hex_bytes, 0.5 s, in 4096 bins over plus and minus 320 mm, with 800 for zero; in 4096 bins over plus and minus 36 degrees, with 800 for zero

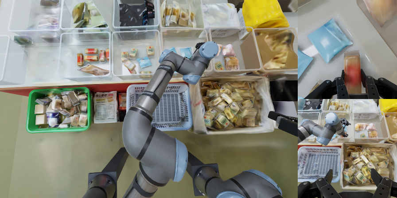R 397 304 16, -4 88 47, 100 0 7, 87. L 316 726 371, 12 96 24, 89 0 -46, 39. Camera 728, 3 98 17, 100 -3 0

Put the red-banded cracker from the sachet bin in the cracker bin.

80080080080080080000C8576E954881C80479C915
